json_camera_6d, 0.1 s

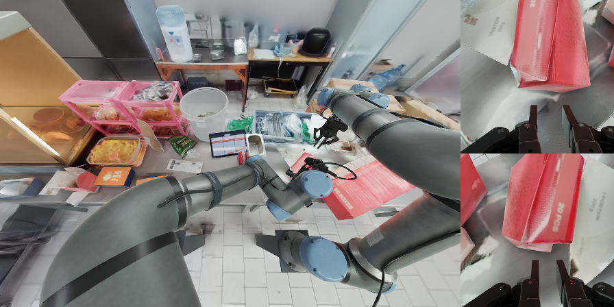R 504 -45 749, -27 79 54, -83 -48 29, 18. L 336 130 645, 31 15 94, 75 56 -34, 26. Camera 768, 0 -52 -86
{"right": {"position": [0.504, -0.045, 0.749], "rotation": [-0.492, 0.373, -0.787, -0.828, -0.479, 0.292], "gripper": 0.018}, "left": {"position": [0.336, 0.130, 0.645], "rotation": [0.578, -0.813, -0.065, 0.753, 0.562, -0.341], "gripper": 0.026}}

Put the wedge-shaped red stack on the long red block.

{"right": {"position": [0.503, -0.038, 0.757], "rotation": [-0.493, 0.373, -0.786, -0.828, -0.478, 0.292], "gripper": 0.019}, "left": {"position": [0.339, 0.133, 0.654], "rotation": [0.579, -0.813, -0.066, 0.752, 0.563, -0.343], "gripper": 0.026}}
